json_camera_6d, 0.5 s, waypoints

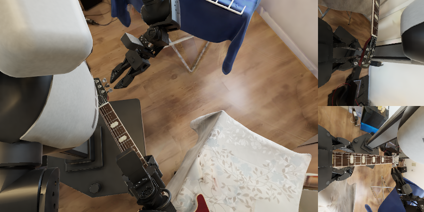R -70 187 697, -27 -13 95, 84 -53 16, 51. L -176 -86 854, -71 62 35, -53 -79 31, 24. Camera 749, 0 -31 -95
{"right": {"position": [-0.070, 0.187, 0.697], "rotation": [-0.480, -0.840, -0.252, 0.835, -0.526, 0.163], "gripper": 0.051}, "left": {"position": [-0.176, -0.086, 0.854], "rotation": [-0.465, -0.030, -0.885, -0.534, -0.788, 0.307], "gripper": 0.024}}

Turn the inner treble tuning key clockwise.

{"right": {"position": [-0.070, 0.186, 0.697], "rotation": [-0.480, -0.840, -0.252, 0.835, -0.525, 0.161], "gripper": 0.010}, "left": {"position": [-0.171, -0.078, 0.847], "rotation": [-0.210, 0.409, -0.888, -0.449, -0.847, -0.284], "gripper": 0.024}}
